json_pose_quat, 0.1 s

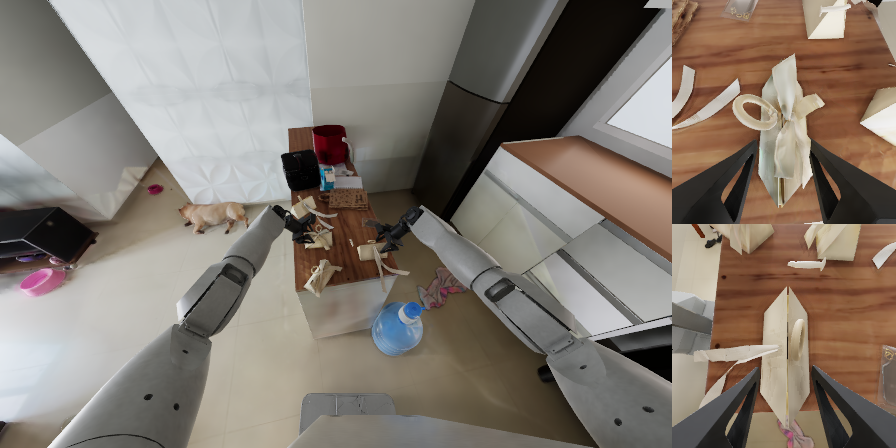R 678 -137 50, -8 57 -82, 99 16 1, 61. L 735 175 41, 5 -64 -77, -100 -8 1, 61. Base. Camera 158 58 787, 66 0 -75, 0 -100 0
{"right": {"position": [0.678, -0.137, 0.050], "rotation": [0.225, -0.618, -0.727, -0.199], "gripper": 0.061}, "left": {"position": [0.735, 0.175, 0.041], "rotation": [0.233, 0.692, -0.636, 0.248], "gripper": 0.061}, "base": [0.000, 0.000, 0.000]}

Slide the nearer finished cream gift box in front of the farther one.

{"right": {"position": [0.678, -0.136, 0.051], "rotation": [0.225, -0.617, -0.727, -0.199], "gripper": 0.063}, "left": {"gripper": 0.063}}
